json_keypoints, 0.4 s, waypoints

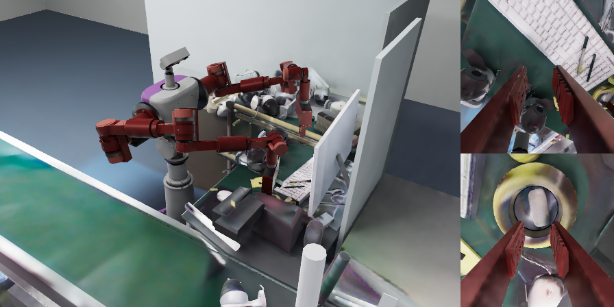R 572 -54 55, 0 -1 -100, 32 -95 1, 25. L 562 260 213, 4 3 -100, 59 -81 0, 24. Camera 1208 -1304 1229, -46 69 -56, 83 56 0
{"right": {"points": [572.1, -52.5, 175.1, 565.0, -32.7, 54.8, 579.3, -75.3, 55.3]}, "left": {"points": [557.3, 256.5, 332.8, 575.2, 242.4, 212.9, 549.1, 277.9, 213.0]}}

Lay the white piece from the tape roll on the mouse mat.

{"right": {"points": [583.5, -51.7, 155.2, 571.6, -34.1, 34.9, 595.2, -72.3, 35.4]}, "left": {"points": [557.7, 255.5, 331.1, 575.6, 240.8, 211.3, 549.2, 276.7, 211.3]}}
